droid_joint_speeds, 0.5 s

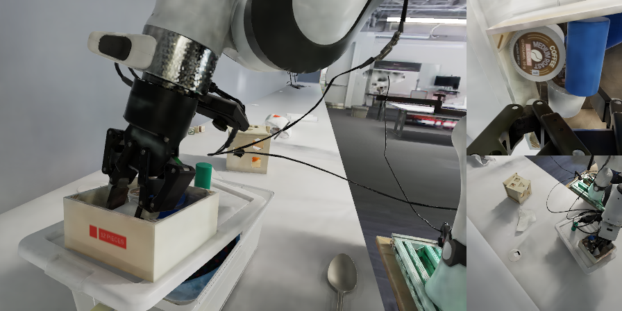R joints 11 8 19 -119 1 144 -38, 555 331 155, 23 20 -95, -91 38 -14, 50. Camera 354 611 341, 24 -93 -29, -96 -27 7

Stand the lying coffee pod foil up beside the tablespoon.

[-0.01, 0.00, 0.01, -0.01, 0.02, 0.01, -0.03, 0.43]
